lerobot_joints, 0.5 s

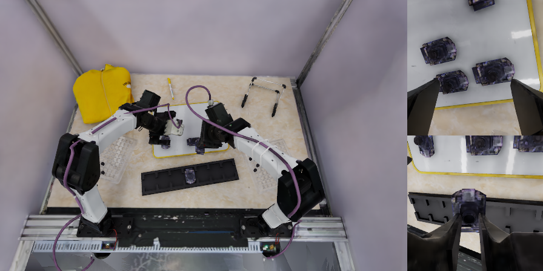R joints 33 92 69 -35 -8 37, 296 -57 134, 35 41 -84, 5 -91 -42, 22. L joints -23 108 79 -40 26 74, 373 97 82, 12 -53 -84, -96 15 -23, 87. Camera -82 -48 931, 46 -2 -89, 0 -100 2
{"right_j1.pos": 33.3, "right_j2.pos": 91.7, "right_j3.pos": 69.4, "right_j4.pos": -35.2, "right_j5.pos": -7.8, "right_j6.pos": 37.0, "right_grip.pos": 25, "left_j1.pos": -23.0, "left_j2.pos": 107.9, "left_j3.pos": 79.2, "left_j4.pos": -40.3, "left_j5.pos": 26.0, "left_j6.pos": 74.4, "left_grip.pos": 99}

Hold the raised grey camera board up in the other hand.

{"right_j1.pos": 22.3, "right_j2.pos": 100.4, "right_j3.pos": 80.1, "right_j4.pos": -32.4, "right_j5.pos": -35.0, "right_j6.pos": 36.3, "right_grip.pos": 0, "left_j1.pos": -17.8, "left_j2.pos": 99.9, "left_j3.pos": 49.1, "left_j4.pos": 18.2, "left_j5.pos": 58.5, "left_j6.pos": 26.7, "left_grip.pos": 100}
